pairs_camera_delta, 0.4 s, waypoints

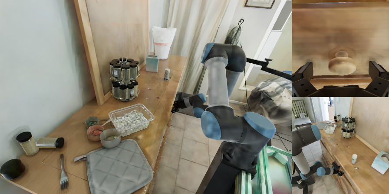R 196 98 1205, -80 32 51, 32 -49 81, 85. Camera 806, 6 -84 -54

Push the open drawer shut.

position x=-6 y=-2 z=+2 rotation rx=+0.1 ry=-0.1 rz=+0.0 grip=+1
